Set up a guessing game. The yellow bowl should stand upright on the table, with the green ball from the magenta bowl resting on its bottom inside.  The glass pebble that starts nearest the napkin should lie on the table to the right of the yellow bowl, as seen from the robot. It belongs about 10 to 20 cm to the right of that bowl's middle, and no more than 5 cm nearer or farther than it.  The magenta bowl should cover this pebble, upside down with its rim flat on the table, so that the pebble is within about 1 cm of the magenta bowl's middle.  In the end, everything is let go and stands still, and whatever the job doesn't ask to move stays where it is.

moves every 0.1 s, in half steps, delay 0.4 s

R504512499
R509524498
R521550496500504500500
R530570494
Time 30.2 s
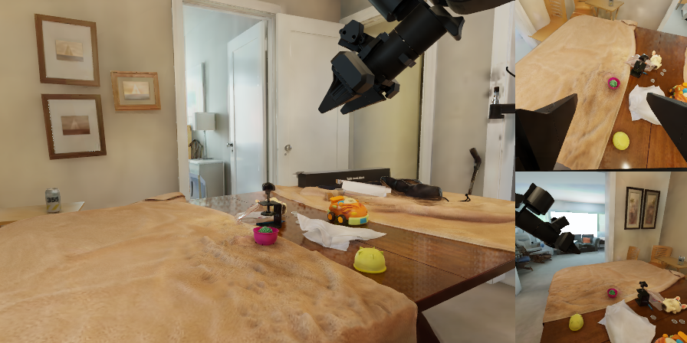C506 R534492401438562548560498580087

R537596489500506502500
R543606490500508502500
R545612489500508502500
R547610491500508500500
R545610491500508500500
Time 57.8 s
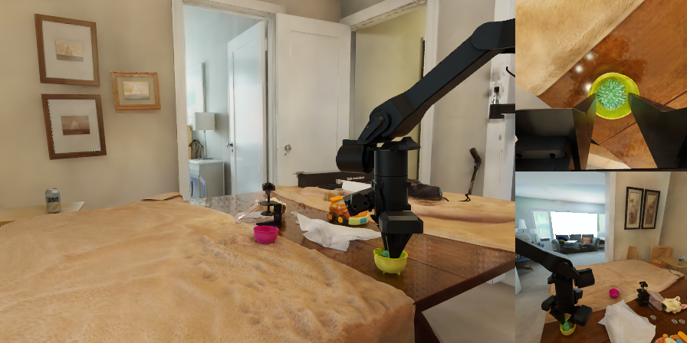C506 R563559402502600499518501598039

R497460505502502500500
R494446511502506502500
R487440536509516508500
R479442557514526511500
R468454588521536516500
R461466606525544519500
R458472618526546523500
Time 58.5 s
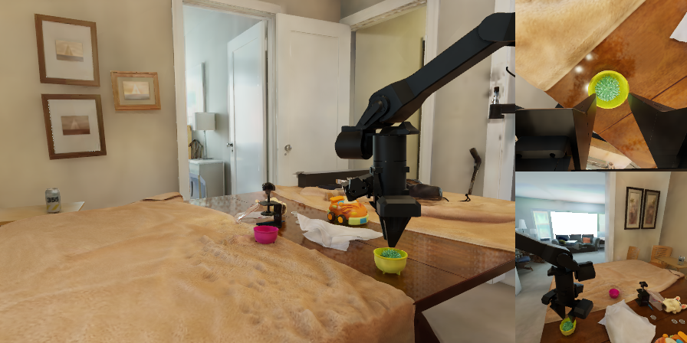C506 R562551404501600500521500598039

R456472620527546526500
R456478620527544528500
R454486619527544530500
R455492622524544531500
R455496624524542533500
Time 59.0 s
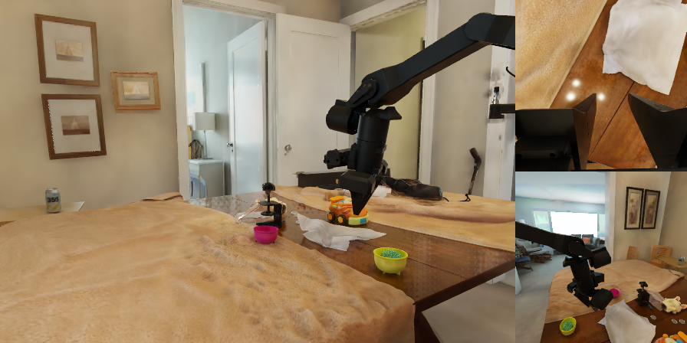C506 R553542428490597521553487584039

R458502620522536533500
R459506614522534533500
R463516605517526526500
R463528593512520521500
R471536572506510511500
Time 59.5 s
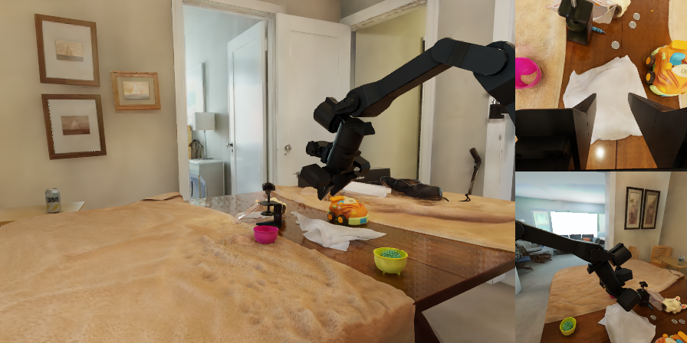C506 R542541459479585548583489555039

R479542557501504504500
R486530538
R489520522
R494508509
hold
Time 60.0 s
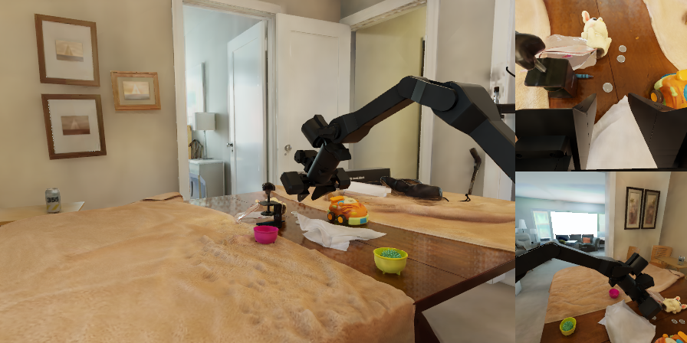C506 R533548482475575562592499538039

hold
hold
hold
R499506504
R497512505
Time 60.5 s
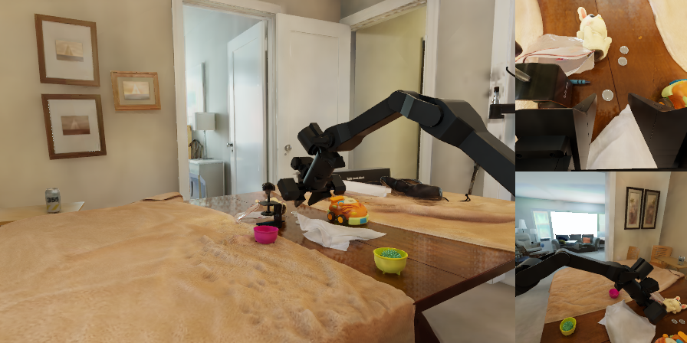C506 R532552486476575562593499538039

R496524511496500497500
R495536515495500497500
R492540519495500497500
R493544517494502499500
R493536513
R496528509
R499518506
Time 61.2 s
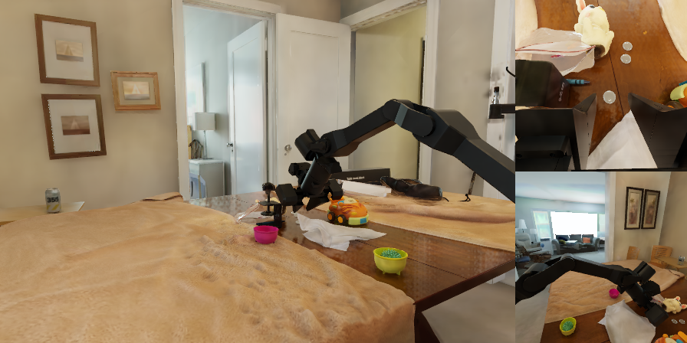C506 R531559489477577559593499538039

R498508502
hold
hold
hold
hold
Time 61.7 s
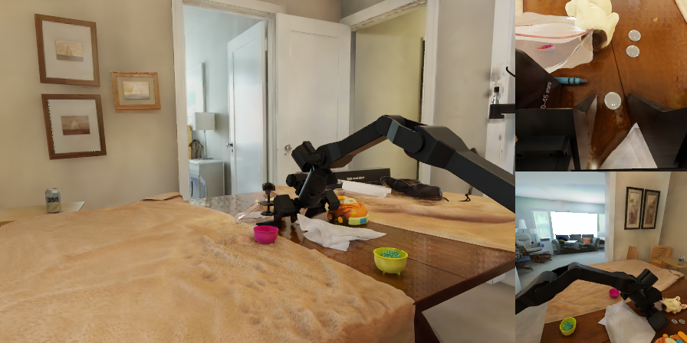C506 R530565491477578558593499537039

R502502500498500500472
R502504500498500498472
R500502500500500500486
hold
hold
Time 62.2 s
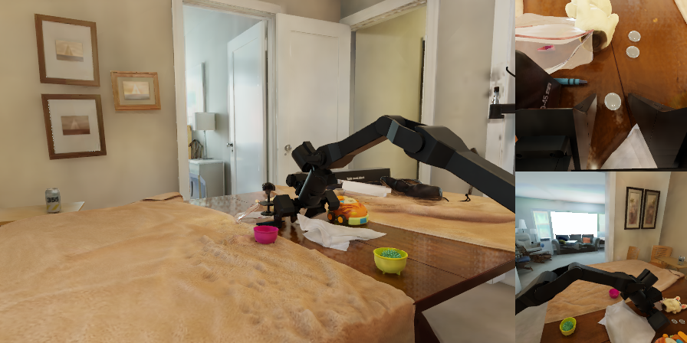C506 R529565491477578559593499538032

R500502498498500498495
R500502500500500500505
hold
hold
hold
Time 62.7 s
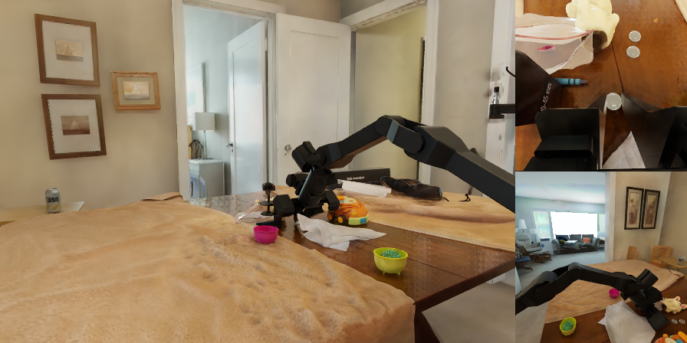C506 R529565491477578559593499537016

hold
R500494498
R500490498
R500486498
R500484498
R498486500
R498490502
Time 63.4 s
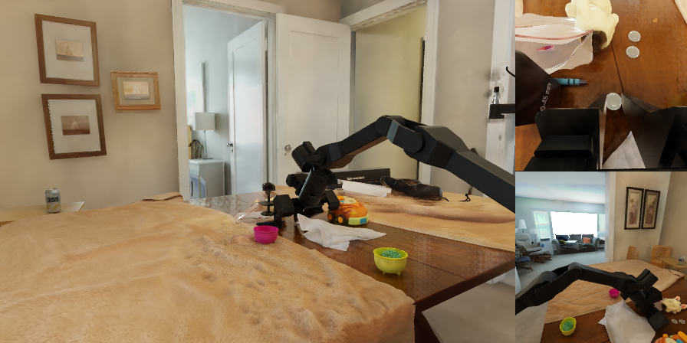C506 R530565491477578558593499537016

R498490502
R498492502
R498494500
R498492502
hold
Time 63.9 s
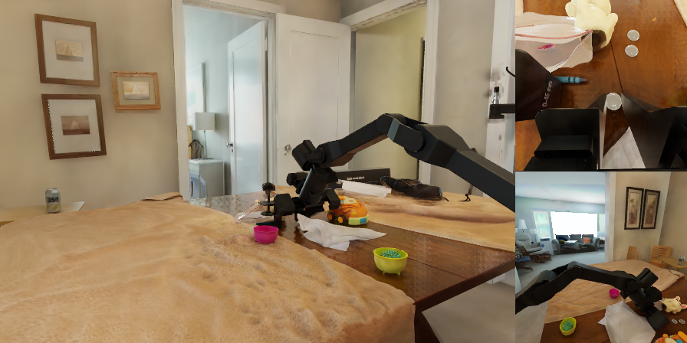C506 R530564490478579558593499537016

hold
hold
hold
R503492496
R504484491
R510466480
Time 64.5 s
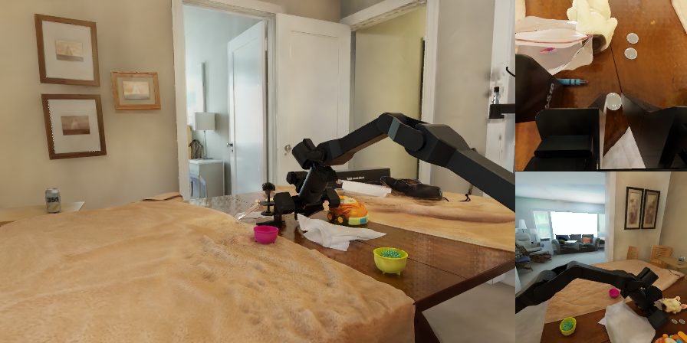C506 R530563490477578558593499537016

R514454468
R527444448
R538442432
R560456422
R576472415
R594492417500502500500
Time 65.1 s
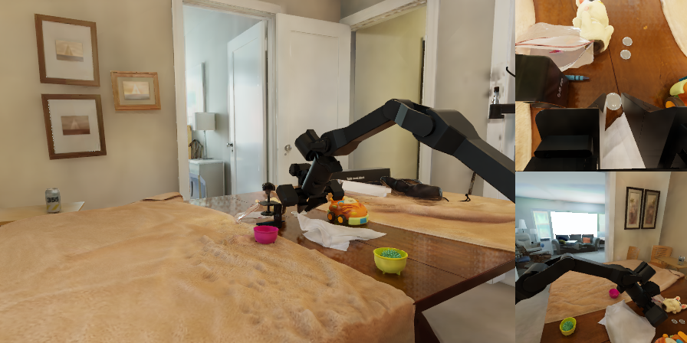C506 R532555485477578558593499538016

R600502418500504500500
R604510419500506500500
R604510419500508500500
R603516421500508500500
R601516422500510500500
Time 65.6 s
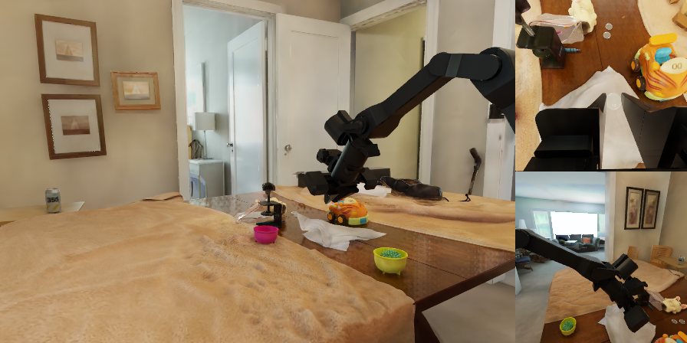C506 R550546465478578559593499536016

R594534427500512500500
R587550434500514500500
R567564448500512500500
R552566461500510500500
R529552477500508500500
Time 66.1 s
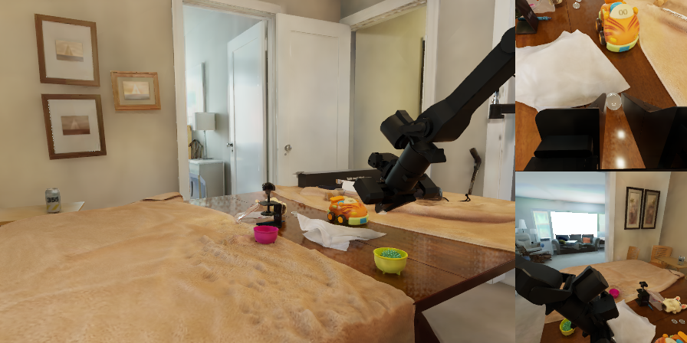C506 R576549445482578560596500529016

R517538487
R505520497
R504514499
R500504500500500500524
R498504500500500500524
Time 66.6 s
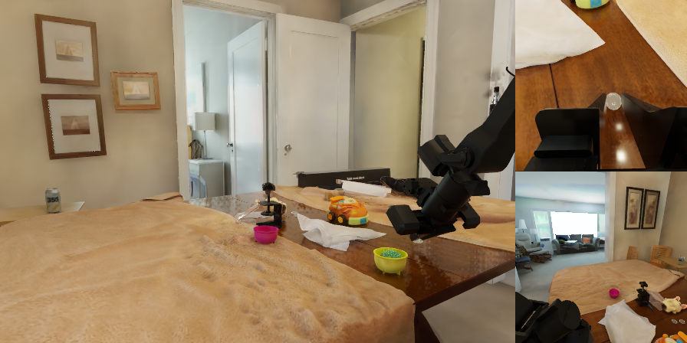C506 R589562435487578562598500520016

R500502500500500500515
hold
hold
hold
R500486500
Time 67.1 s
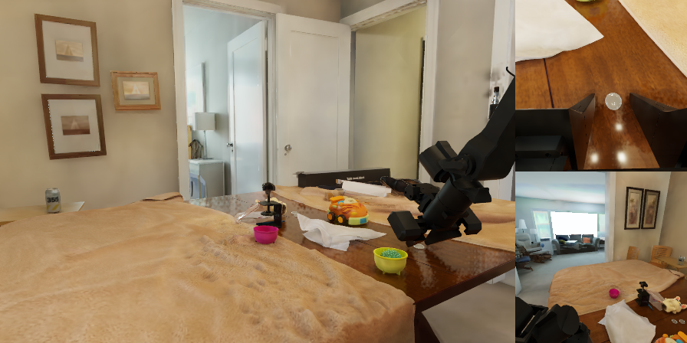C506 R590564434488577562598500520042

R500470500
R492440500506498501511
R484418501508496500511
R453414501512490500516
R428420502516486499510
R394444501520480500516
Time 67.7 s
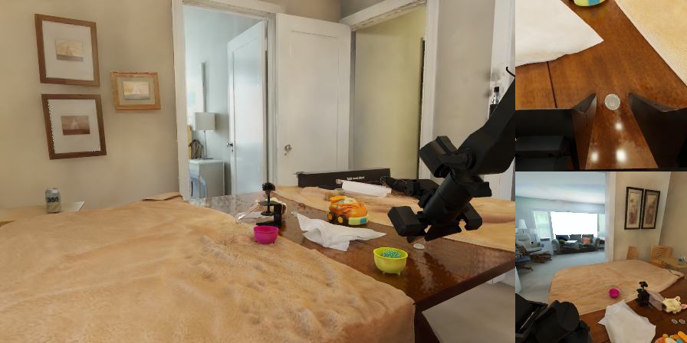C506 R589560434488577562598500520043

R371460501524476503509
R358476498524476505514
R359480501524478505507
R359490501523482507508
R359498501523484509500
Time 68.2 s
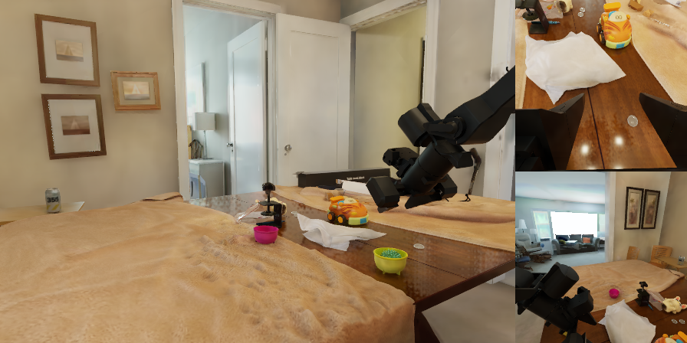C506 R572543435480569570595496532071

R359508501522488513500
R359514501522490514500
R372514499520492514500
R386512498516494511500
R424508501511496508500
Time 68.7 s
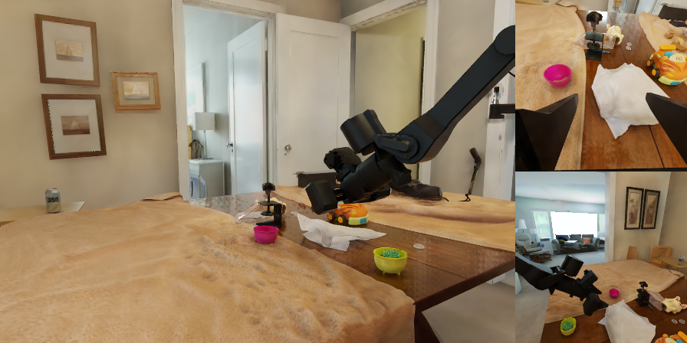C506 R536542435464552577588493547085

R451504502507498505500
R477500502
R490498500
hold
hold
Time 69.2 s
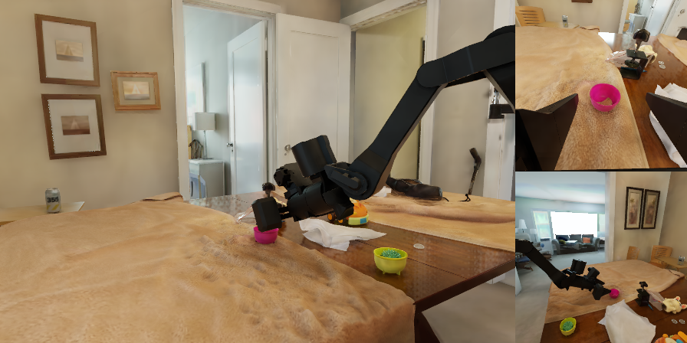C506 R510546435455538581586494551085

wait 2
R496510507498502500500
R493520515494504499500
R488538530488506500500
R486552542486508499500
R484552540488508500494
R485544536492508498494
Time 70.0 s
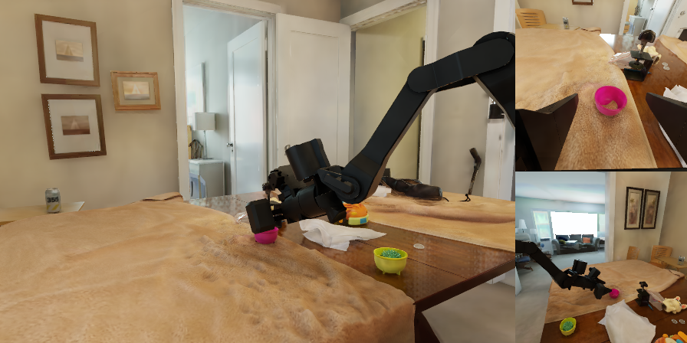C506 R507547436455538581586494550085

R487524524
R493514513
R499504506
hold
hold
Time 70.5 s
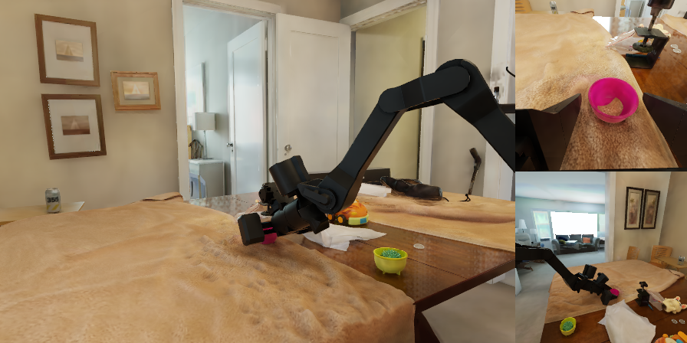C506 R504558444461546580589497545078

hold
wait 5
R500502498500500502473
R498500500500500502473
R500500500500500500486
hold
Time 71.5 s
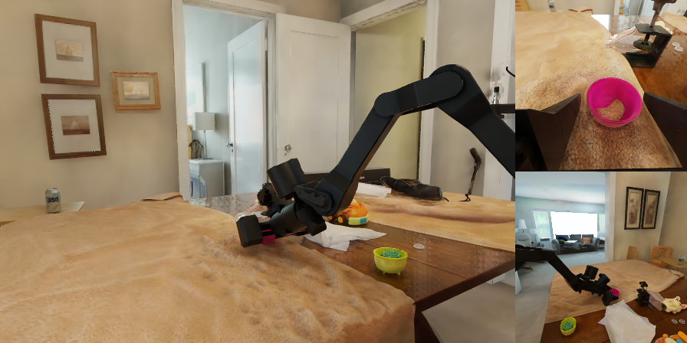C506 R504559446461546580590497544078

hold
hold
R502492498498500500506
R503484496
R505462495495498497500
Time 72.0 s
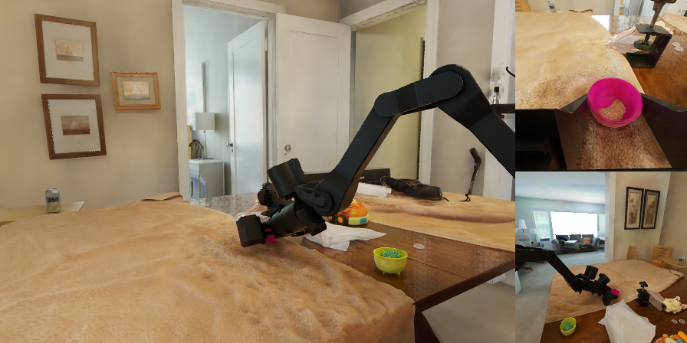C506 R504559446461546580590498545055

R505444493493496495500
R514432493496490487500
R524428494502484480500
R542440496512474460500
R553452498523464445500
R569466501532456433500
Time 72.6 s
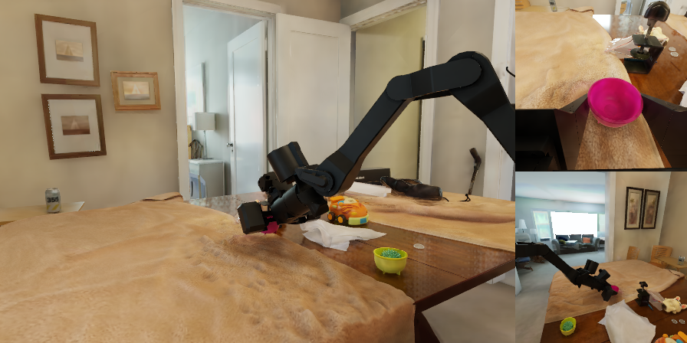C506 R505551444461550578589497546055

R577472503537452426500
R581480502540448422500
R583480502540448422500
R587486501538448422500
R590494498538450422500
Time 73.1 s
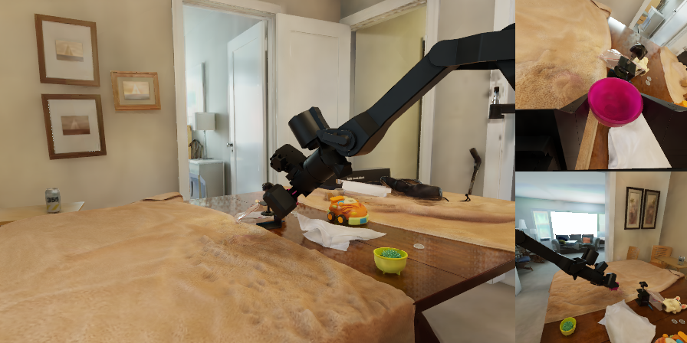C506 R519537444461555574556450566055

R595502496536450421500
R596502497536450421500
R596500497534450423500
R596504497532452423500
R598510497532454423500
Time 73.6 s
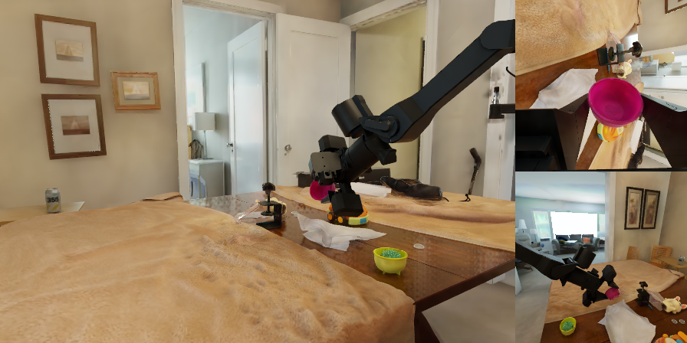C506 R540534445464557574486418556055

R599516495532454421500
R601528496528460420500
R600538497528464420500
R588546497521474435500
R576548497514480448500
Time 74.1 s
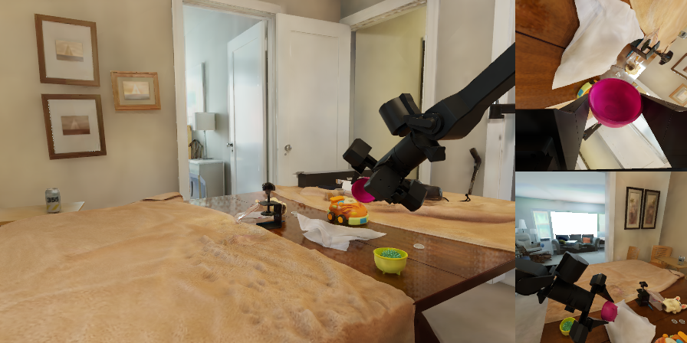C506 R565535444470559575420442514055

R551540498506492469500
R533530498503498484500
R513514498
R506504501
hold
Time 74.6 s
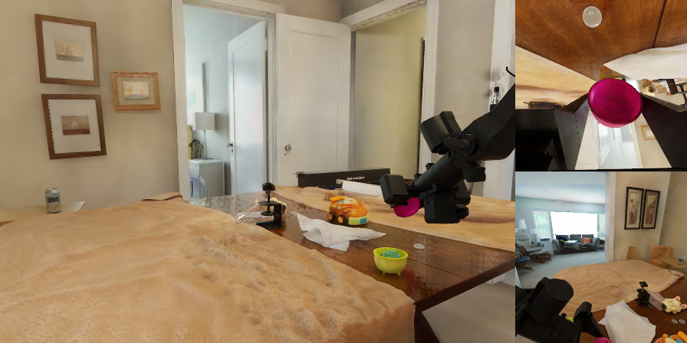C506 R586545443483560578402493484055

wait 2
R500506502500500500508
R498514502
R500530502
R502542502
R502546502
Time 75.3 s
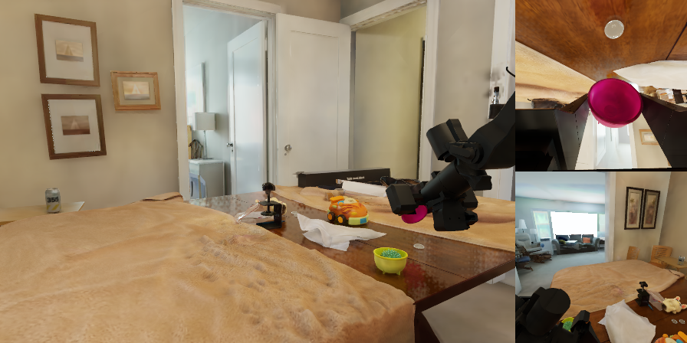C506 R590548443485560579401498484055

R500542502
R501532496496500499500
R502524492
R502516490492500498500
R502512488490500498500
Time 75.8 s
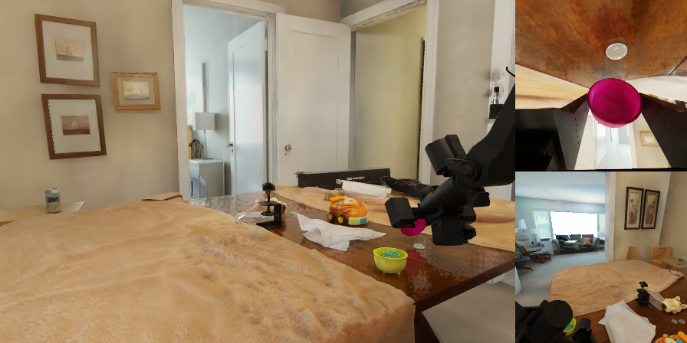C506 R589556443485560579401498483056

R503514484488500498500
R504518482490500498500
R505520485490500498500
R505520487490500498500
R502514488492500498500
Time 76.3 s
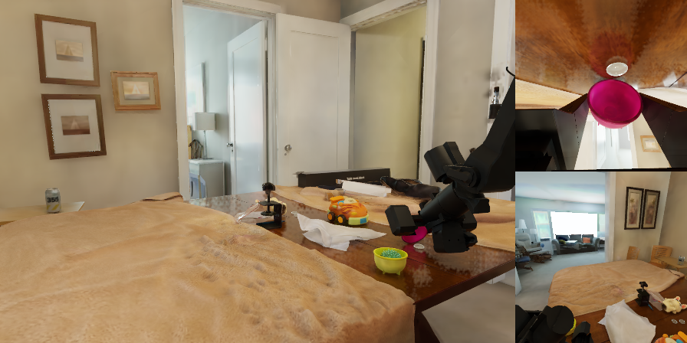C506 R590560442486563576401498483056

R500512490492500498500
R502510492496500499526
R503508496498500500526
R503506496498500500515
hold
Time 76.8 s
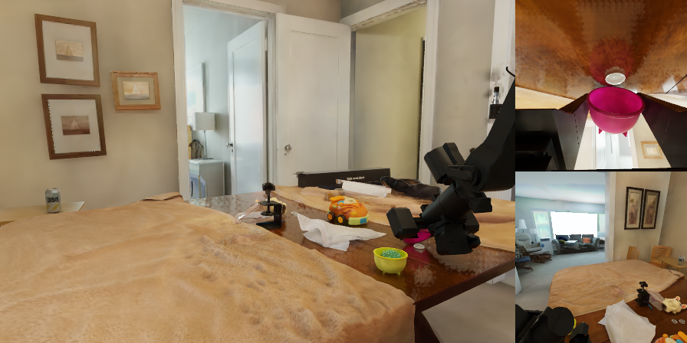C506 R590561440486567573401497483056

hold
hold
hold
hold
R500488500
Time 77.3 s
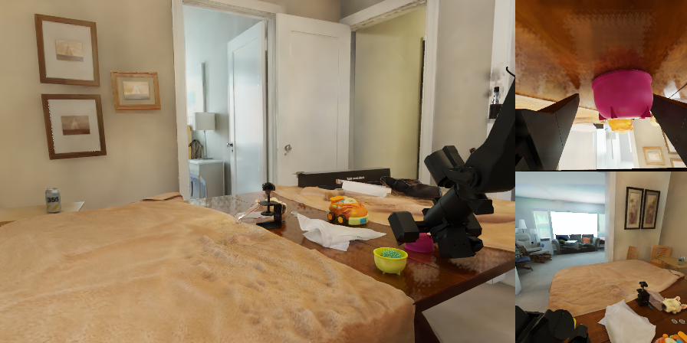C506 R590564438487569571401498484082

R498476502496500499500
R497454493488500498500
R496432489484498497500
R487412471474494495500
R480400455465492491500
R474406446463488491500
R475418440461486490500
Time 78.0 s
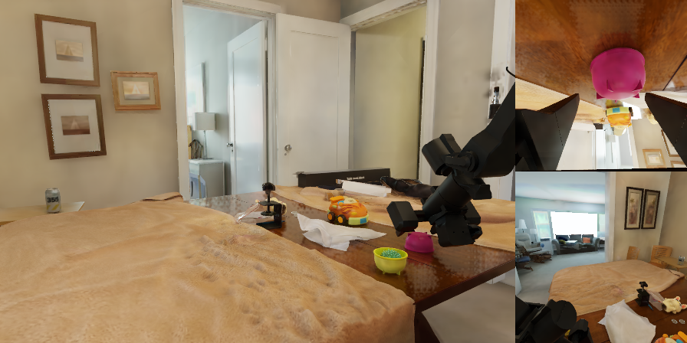C506 R590555438487573567402498483082

R483444454471490492500
R488466469481494494500
R494488487493496496500
R498496498
hold
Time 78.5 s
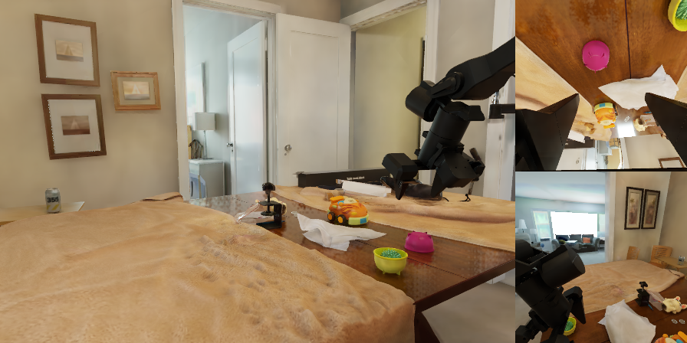C506 R585534427488589544403499475082

hold
hold
hold
hold
hold
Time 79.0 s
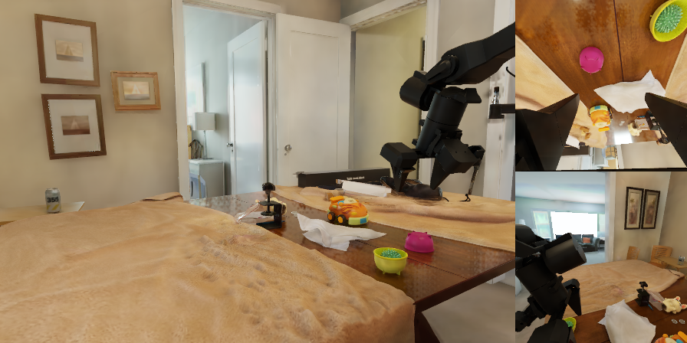C506 R583531425488591539404499473082

hold
hold
hold
hold
hold
